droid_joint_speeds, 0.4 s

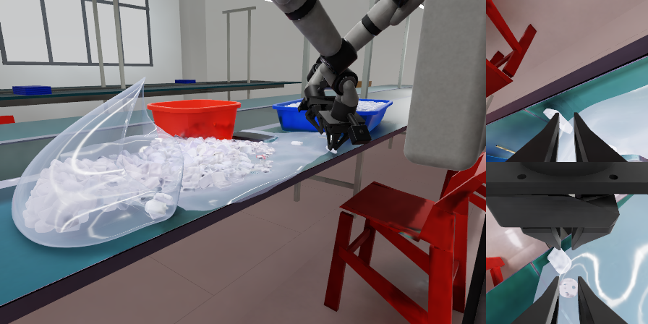R joints -53 47 -77 -57 5 -62 -73, 314 -235 51, -51 37 -78, 58 81 0, 16. L joints -66 -13 -109 -83 -57 -5 -48, 272 -208 16, 29 -22 -93, 58 82 -1, 13. Camera -100 601 213, 62 -73 -27, -76 -65 0

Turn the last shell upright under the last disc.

[-0.12, -0.04, -0.02, -0.04, 0.20, 0.09, -0.16, 0.88, 0.13, -0.26, 0.11, 0.10, 0.34, 0.32, -0.79, 0.71]
